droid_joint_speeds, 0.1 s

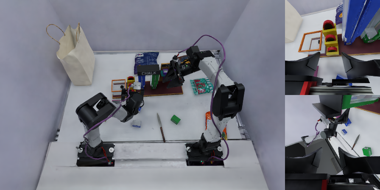R joints 10 106 95 -69 -61 13, 303 -90 249, -9 88 -46, 1 -46 -89, 59. L joints -47 104 33 44 -49 -10, 349 112 62, 95 8 -30, 3 -98 -17, 79. Camera -171 40 954, 49 0 -87, -1 -100 0

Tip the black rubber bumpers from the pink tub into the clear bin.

[0.00, 0.00, 0.00, 0.00, 0.00, 0.00, 0.27, 0.14, -0.51, 0.02, -0.73, 0.29, -0.62, 0.02]
